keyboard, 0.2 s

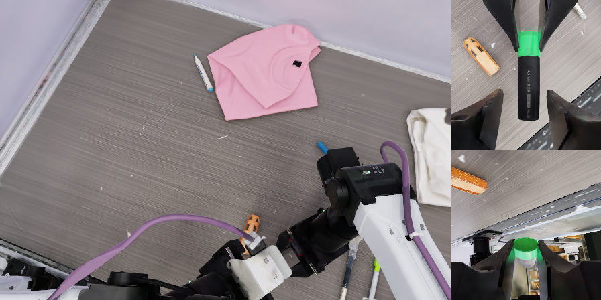R 96 637 20, -34 89 -31, 49 -11 -86, 25. L 32 598 -6, 68 66 31, 50 -11 -86, 49. Camera 740, 0 94 34, 100 1 0

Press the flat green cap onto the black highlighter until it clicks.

R> d2 w1 x25 L> a13 r12 s3
